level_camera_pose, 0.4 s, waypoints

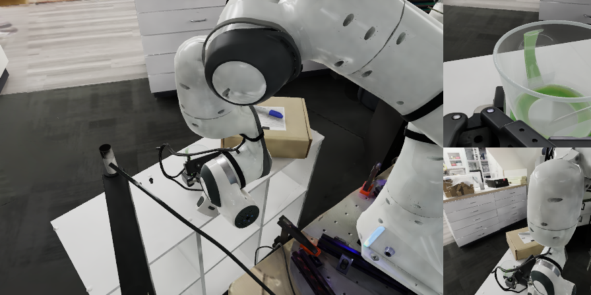R -77 740 713, -41 34 85, 90 1 43, 81. Camera 769, 0 68 73, 100 0 0
R481685428459534585590501543081

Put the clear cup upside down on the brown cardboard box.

R482669428461531587592508538041
